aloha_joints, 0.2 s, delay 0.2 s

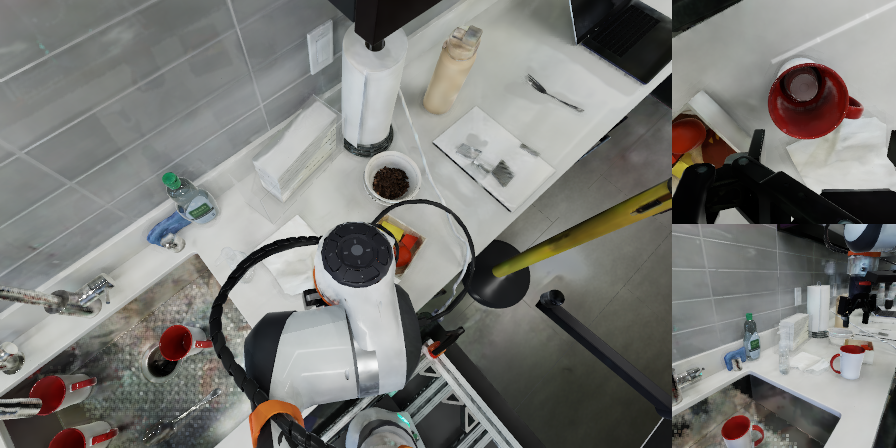R joints -31 -40 8 -166 7 127 -6, 281 -123 201, 0 0 -100, 40 92 0, 88. Camera 229 -60 849, 26 -21 -94, -61 -79 0
[-0.540, -0.697, 0.136, -2.905, 0.116, 2.209, -0.109, 1.00]

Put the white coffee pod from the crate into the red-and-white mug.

done
